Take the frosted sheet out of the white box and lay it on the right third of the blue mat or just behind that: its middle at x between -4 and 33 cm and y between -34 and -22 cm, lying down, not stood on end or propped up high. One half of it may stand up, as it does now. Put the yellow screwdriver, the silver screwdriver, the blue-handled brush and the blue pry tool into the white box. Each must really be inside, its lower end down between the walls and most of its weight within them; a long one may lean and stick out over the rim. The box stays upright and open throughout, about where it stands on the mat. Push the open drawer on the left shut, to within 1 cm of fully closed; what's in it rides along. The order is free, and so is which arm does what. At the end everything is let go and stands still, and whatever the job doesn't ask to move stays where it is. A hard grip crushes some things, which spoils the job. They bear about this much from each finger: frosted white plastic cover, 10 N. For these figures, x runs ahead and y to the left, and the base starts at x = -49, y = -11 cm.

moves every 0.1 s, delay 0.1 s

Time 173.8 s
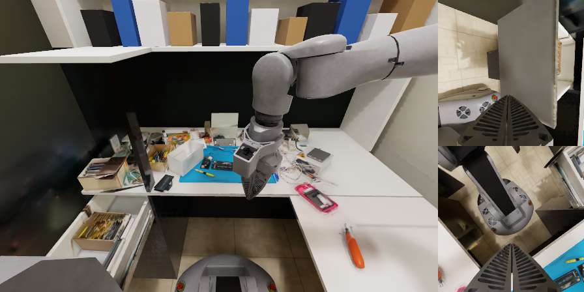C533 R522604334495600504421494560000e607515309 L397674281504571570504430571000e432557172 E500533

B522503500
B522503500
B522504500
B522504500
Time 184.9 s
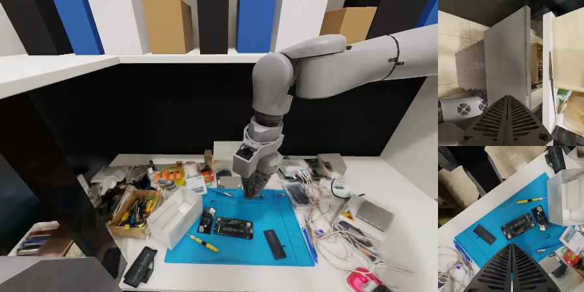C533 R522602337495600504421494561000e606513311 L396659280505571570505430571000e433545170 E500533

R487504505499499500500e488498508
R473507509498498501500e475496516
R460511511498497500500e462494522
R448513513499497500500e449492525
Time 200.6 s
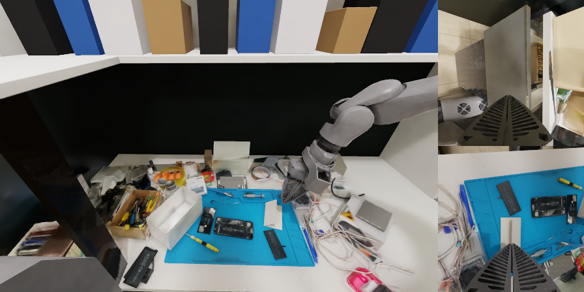C533 R556627353474596507407473525000e625510289 L396659280505571570505430571000e433545170 E500533

hold
hold
R521520490497494492500e494503510
R560552475491481477500e482513528
R570558472489477473500e478519534
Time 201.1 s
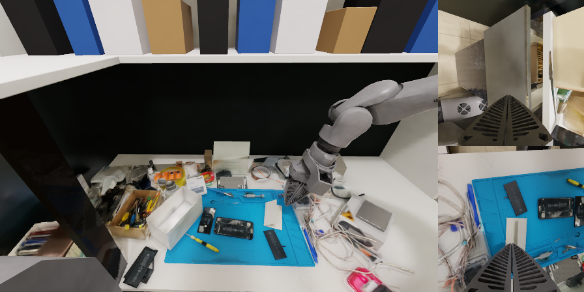C533 R567634350487599501402487515000e623511292 L396659280505571570505430571000e433545170 E500533

R538535480493486485500e486514520
R508512491497496497500
R500502498
hold
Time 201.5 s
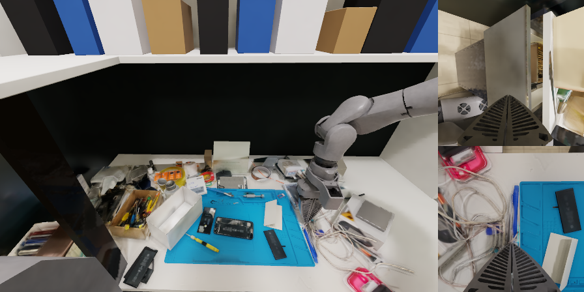C533 R577643345501600493400501504000e619515299 L396659280505571570505430571000e433545170 E500533

hold
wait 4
R498502500
R497503500
R498503500
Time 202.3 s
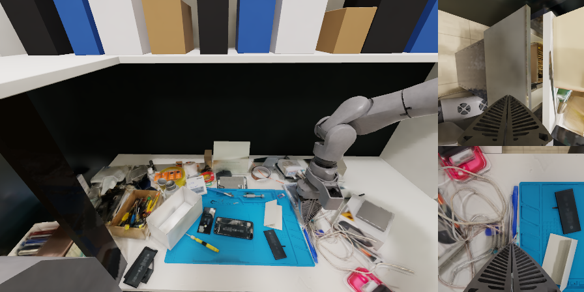C533 R577643344500600493400500504000e619515299 L396659280505571570505430571000e433545170 E500533

R499503502
R499504502
R500504502
R501504502
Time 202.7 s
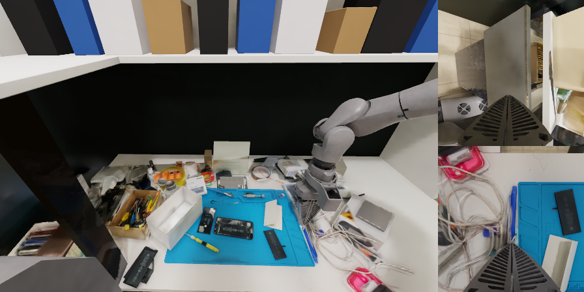C533 R576644344500600492400500504000e618516299 L396659280505571570505430571000e433545170 E500533

R501504502
R501503502
R501502502
R501502503
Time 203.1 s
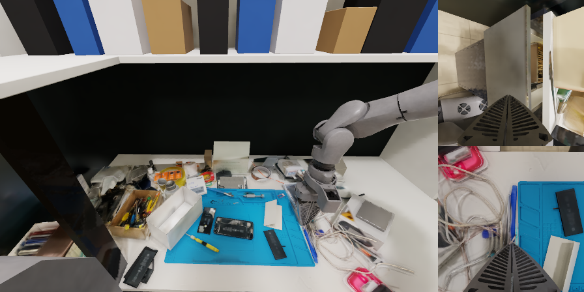C533 R576646344500600492400500504000e618516300 L396659280505571570505430571000e433545170 E500533

R501502503
R501502502
R501502502
R500502502
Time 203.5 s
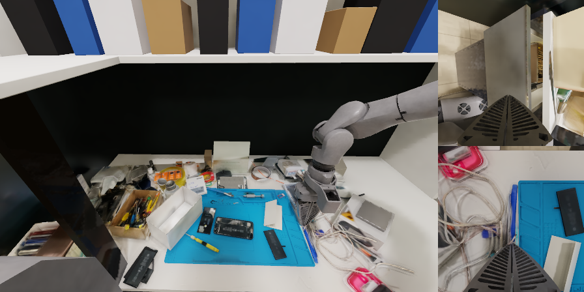C533 R576646344500600492400500504000e618516300 L396659280505571570505430571000e433545170 E500533

R500502502
R501501502
R501501503
R501502503
R501502502
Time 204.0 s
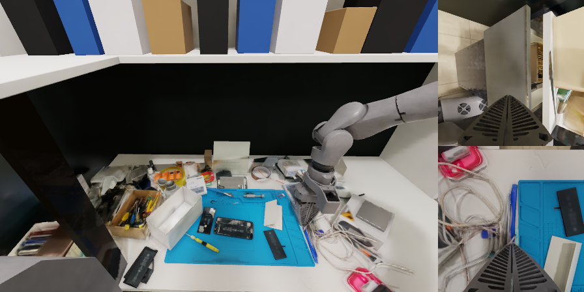C533 R576647344500600493400500504000e618517300 L396659280505571570505430571000e433545170 E500533

R500500500
hold
R500499500
R501498500
hold
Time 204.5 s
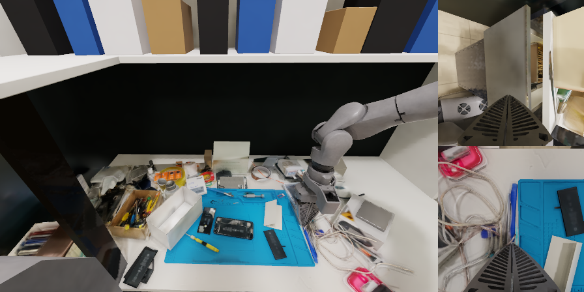C533 R576647344500600493400500504000e618517300 L396659280505571570505430571000e433545170 E500533

R501499498
R501500494
R502500488
R503500483
